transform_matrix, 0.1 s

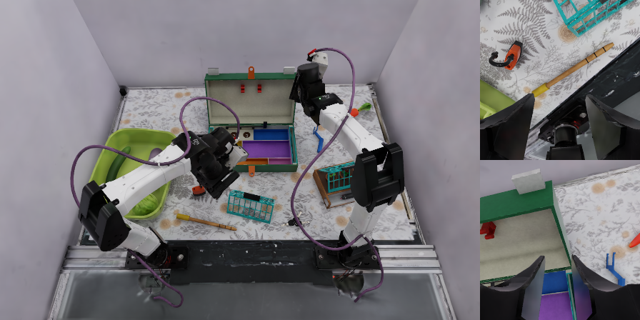R 508 -172 239, 89 -6 -45, -14 -98 -16, 28. L 178 119 161, 14 -19 -97, -76 -65 1, 60. Camera -209 11 972, 51 3 -86, 1 -100 -3
right matrix: 0.428 -0.142 0.893 0.508 -0.208 -0.977 -0.055 -0.172 0.880 -0.162 -0.447 0.239; gripper: 0.028
left matrix: 0.631 -0.763 0.142 0.178 -0.740 -0.646 -0.187 0.119 0.235 0.013 -0.972 0.161; gripper: 0.060

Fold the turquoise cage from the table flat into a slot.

right matrix: 0.416 -0.273 0.867 0.465 -0.384 -0.918 -0.105 -0.197 0.824 -0.289 -0.487 0.242; gripper: 0.035
left matrix: 0.466 -0.876 0.123 0.187 -0.841 -0.482 -0.246 0.096 0.275 0.011 -0.961 0.162
